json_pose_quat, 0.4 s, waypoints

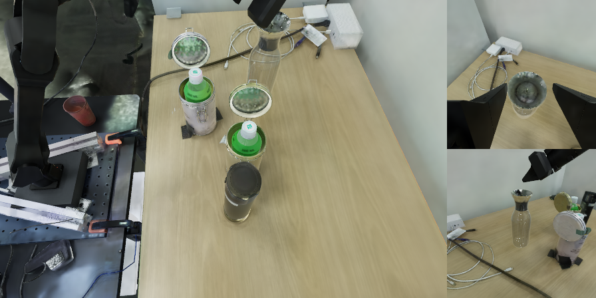R 544 254 311, 73 33 -60, 42 -91 1, 63. Camera 417 -244 616, 4 46 -89, 100 -7 1
{"arm": {"position": [0.544, 0.254, 0.311], "rotation": [0.093, -0.874, -0.195, -0.436], "gripper": 0.063}}

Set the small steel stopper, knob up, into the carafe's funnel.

{"arm": {"position": [0.536, 0.251, 0.341], "rotation": [0.100, -0.860, -0.191, -0.462], "gripper": 0.086}}
